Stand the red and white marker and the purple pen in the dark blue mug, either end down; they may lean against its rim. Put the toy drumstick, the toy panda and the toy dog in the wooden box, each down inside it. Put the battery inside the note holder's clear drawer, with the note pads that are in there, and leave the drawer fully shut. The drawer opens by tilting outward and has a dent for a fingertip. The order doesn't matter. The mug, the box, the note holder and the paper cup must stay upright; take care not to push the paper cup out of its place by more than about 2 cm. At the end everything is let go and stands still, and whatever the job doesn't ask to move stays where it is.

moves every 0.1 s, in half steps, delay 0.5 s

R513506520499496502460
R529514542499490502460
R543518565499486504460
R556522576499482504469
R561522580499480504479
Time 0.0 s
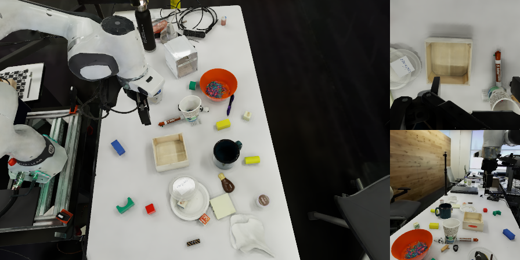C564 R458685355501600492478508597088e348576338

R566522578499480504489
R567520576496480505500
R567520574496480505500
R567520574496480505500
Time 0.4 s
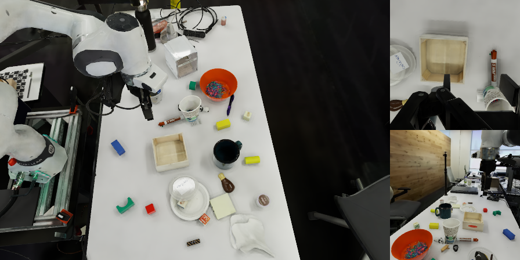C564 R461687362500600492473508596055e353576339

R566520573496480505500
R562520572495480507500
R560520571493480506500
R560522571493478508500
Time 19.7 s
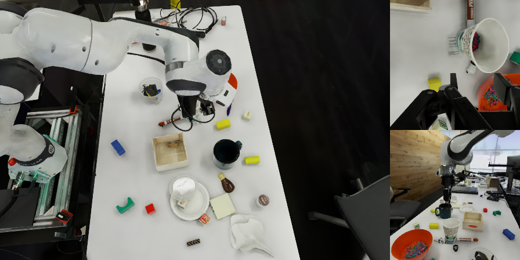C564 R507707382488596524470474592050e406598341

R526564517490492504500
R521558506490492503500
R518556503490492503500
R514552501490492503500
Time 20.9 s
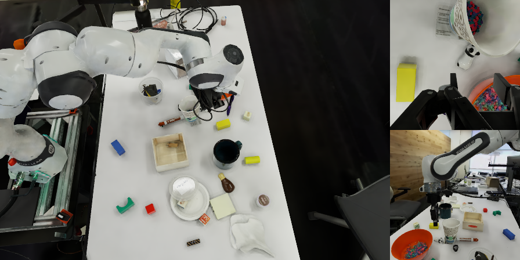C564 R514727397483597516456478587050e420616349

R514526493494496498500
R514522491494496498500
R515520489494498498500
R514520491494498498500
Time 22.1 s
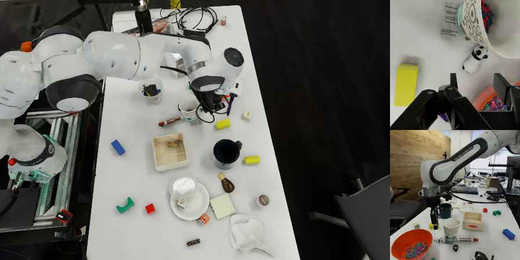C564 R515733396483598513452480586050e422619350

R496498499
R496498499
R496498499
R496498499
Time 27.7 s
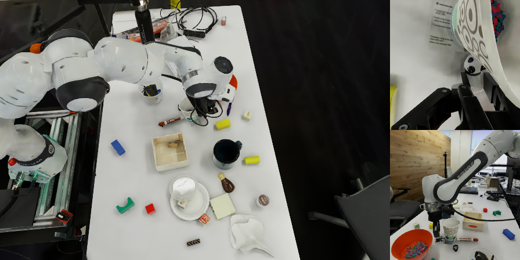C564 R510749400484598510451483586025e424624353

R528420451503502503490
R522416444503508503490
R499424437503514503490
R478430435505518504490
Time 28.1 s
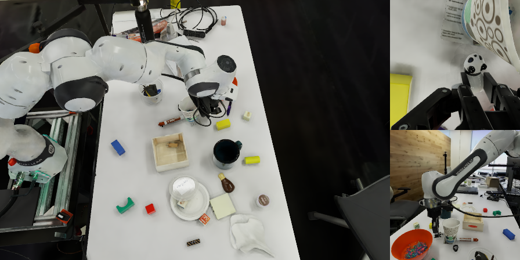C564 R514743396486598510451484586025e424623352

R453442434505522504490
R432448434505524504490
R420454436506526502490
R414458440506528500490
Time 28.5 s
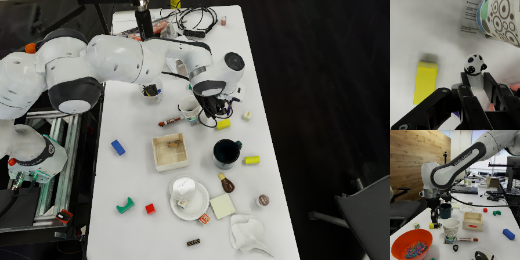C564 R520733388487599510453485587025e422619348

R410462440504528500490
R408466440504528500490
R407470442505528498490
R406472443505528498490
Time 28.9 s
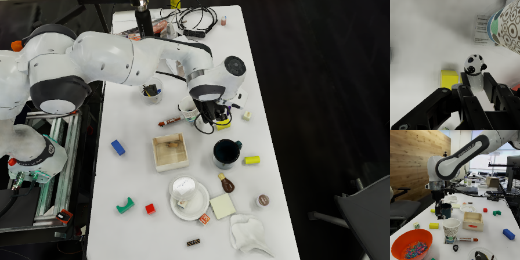C564 R516726378488599511461485591025e418611344

R406476445505528498490
R406478445505528498490
R407482446503528497490
R409484447503528497490
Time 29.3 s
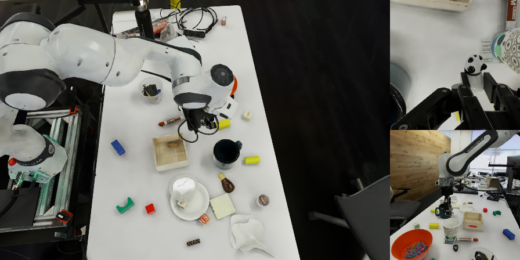C564 R506723368489599513472485595025e410600340

R410492449504528495490
R410496451504528495490
R413510453504528495490
R418520457504526495490
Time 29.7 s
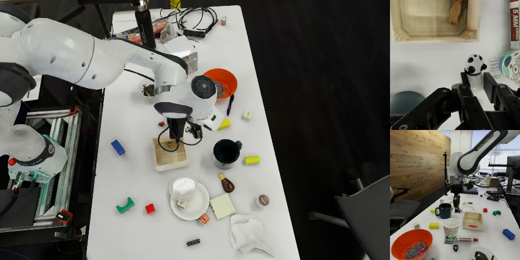C564 R495722358492599514483484597025e401592337

R432538475503522497490
R444552490503516497490
R464538503503510497490
R476540512503506497490
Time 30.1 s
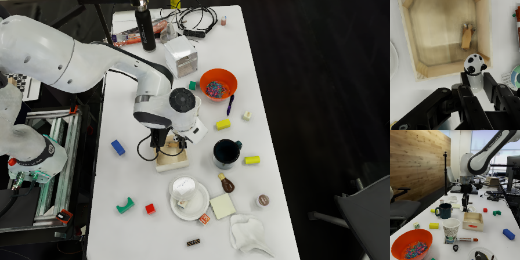C564 R483723349495599516495484599025e393587336

R484540517503504497490
R487544521
R493534519
R495532517
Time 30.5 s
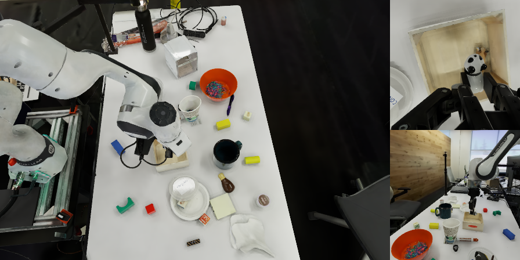C564 R473730345497599516503484599025e390586335

R498526516
R500524517
R500520517
R500518517
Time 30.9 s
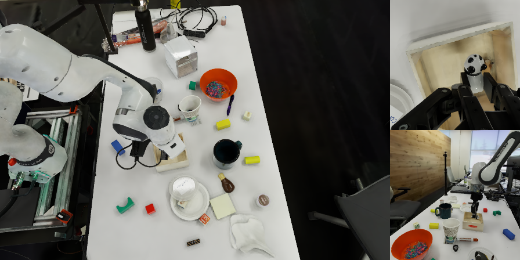C564 R470736346497599515505485599025e392587335

R500518517
R498518516
R498518516
R500512515
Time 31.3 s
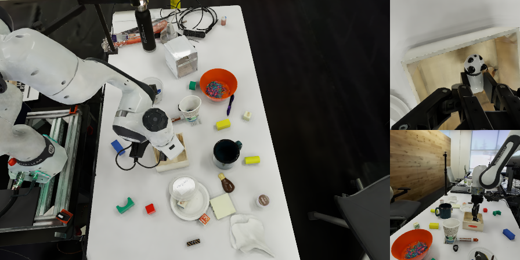C564 R469739346497599515505485599025e394588335

R503508514
R506504513
R506502513
R506500513
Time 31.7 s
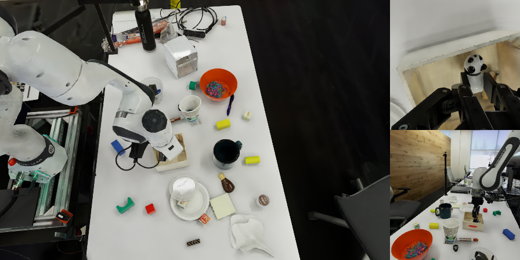C564 R468742347497599515505485599025e396589335

R506500513
R504500510
R504502506
hold
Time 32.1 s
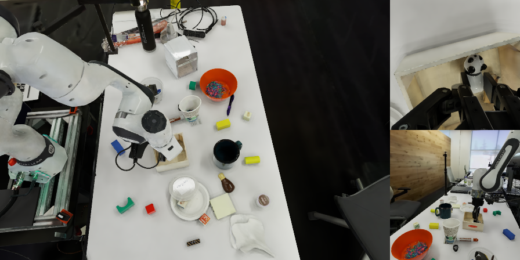C564 R468743347497599515505485599025e396589335

hold
R501500496
hold
hold
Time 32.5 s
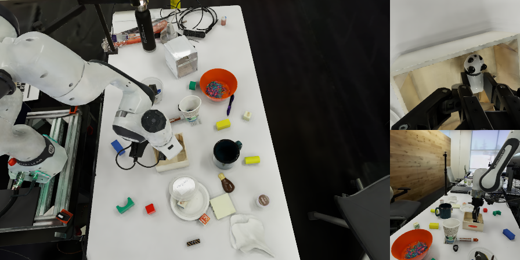C564 R468743349498599517505483598025e396589335

hold
hold
hold
hold
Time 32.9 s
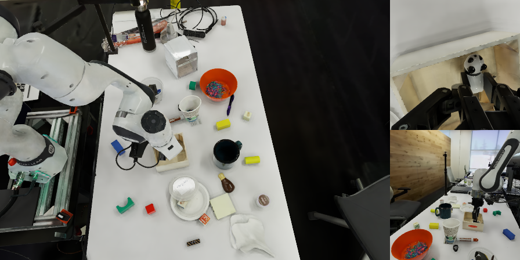C564 R468743348498599517505483598025e397589335

hold
R502500501500500500514
R502500501500500500510
R500500500500500500510
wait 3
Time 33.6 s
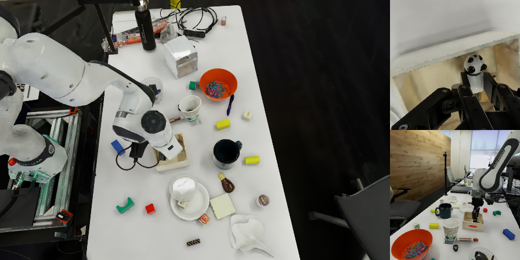C564 R468743349498598517505483598025e397589335

hold
hold
hold
hold
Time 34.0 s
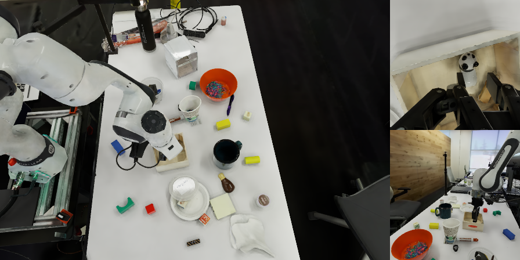C564 R469743349498598517505483598034e396589335

hold
R508466497
R516434493
R522398487501502503530
R523370481499504502530
R531376469497516503527
R538392459491526505518
R546424449491534507508
R556448445490536509500
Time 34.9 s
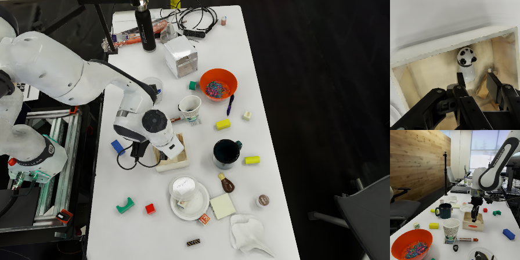C564 R471738349499598518504482598037e394588335

R564468442490538509500
R572480438490538509500
R578492439490540509500
R581502437490540509500
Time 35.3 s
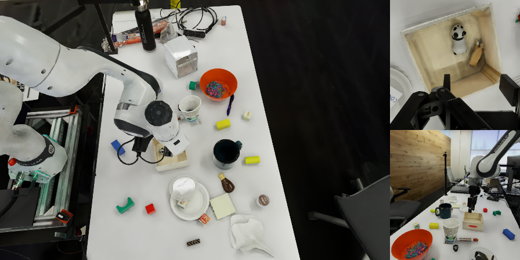C564 R479722345501598518514482597065e387584335

R583508438489540511500
R585512439489540511500
R585514439487540510500
R586516440487540510500
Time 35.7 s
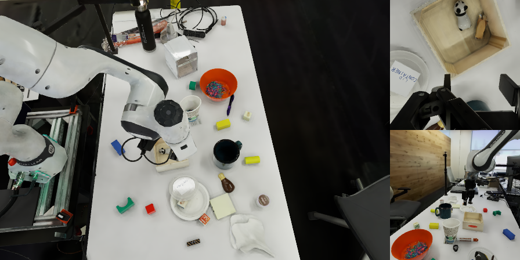C564 R489717337503599516532484593064e390585333

R586520441487538510500
R586524441487538510500
R586530441487540510500
R584536441487540510500
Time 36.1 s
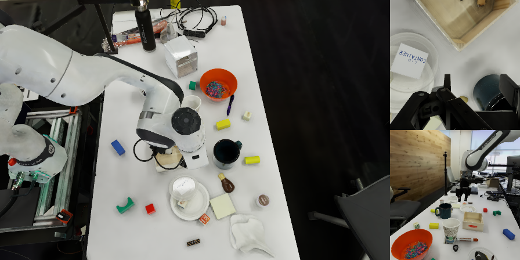C564 R501717329504599513551487585064e397590332

R583542443487540510500
R578546445486538509500
R559536459488528508500
R548540465488526508500
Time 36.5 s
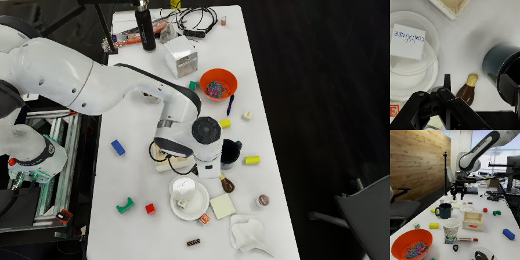C564 R513719321504599510566490574064e406598330

R540538471488524508500
R534536473488524508500
R529532477488520508500
R521528480489516506500
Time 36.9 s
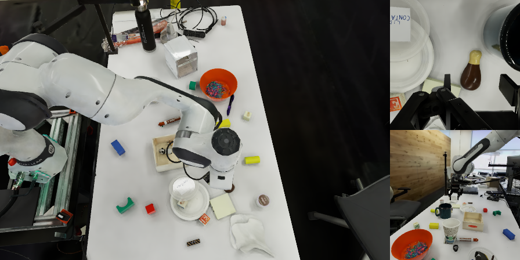C564 R524725314503600507579493561064e415607329

R513524484489514506500
R508522486491512507500
R504518489491512507500
R504518489491512505500
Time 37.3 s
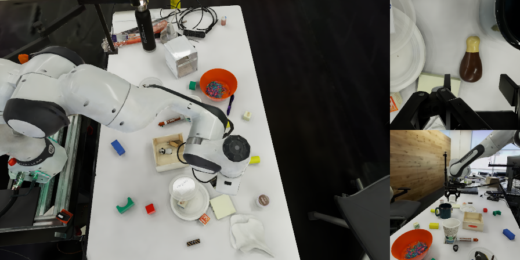C564 R529731311502600506585495552064e420614329

R504516489491512505500
R502516490491510505500
R501510492491508505500
R501504492491506505500
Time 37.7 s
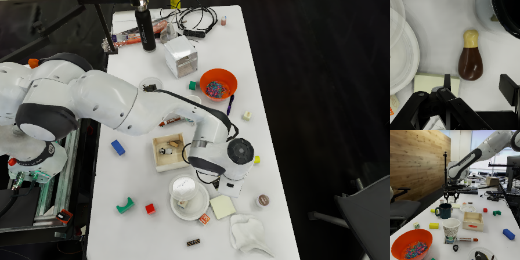C564 R531735310502600504588496548064e423618329

R500500494491504505500
R498498493492504503500
R496498494491504505500
R496498494491504505500
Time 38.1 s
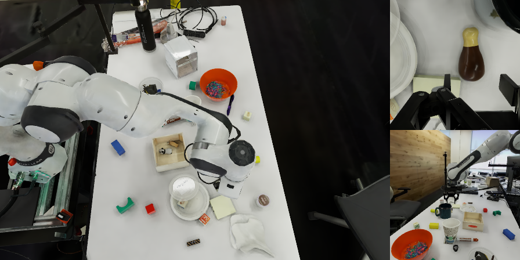C564 R531737310501600504589497545064e424620329

R496500494494502504500
R498500495
R498502495
R498500495
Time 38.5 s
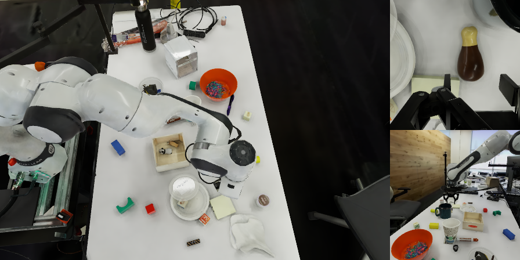C564 R532737309502600503590497544064e424621330

hold
hold
hold
hold
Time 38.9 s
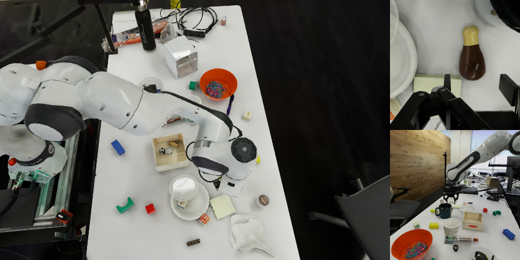C564 R531737309500600501590500543064e425621330

R502520505500498500500
R503536508500494500500
R504542510500494500500
R507544509501492498500
R512540509501492496500
R515534506500494496500
R516526504500494494500
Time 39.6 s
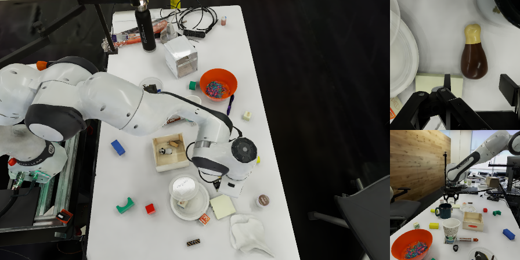C564 R531739309499600500590501543064e425622330

R514522503500494494500
R514520503502494494500
R512518503502494494500
R512518503502494494500
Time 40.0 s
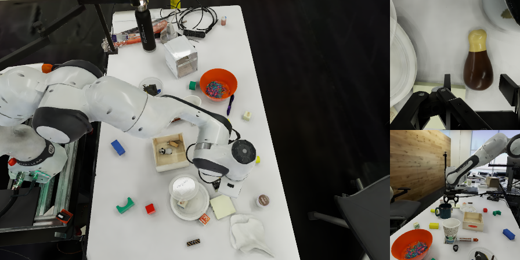C564 R530745310497600500589503545064e426625331

R512518503502496494500
R512514503502496494500
R512510503502496494500
R512506503502496494500
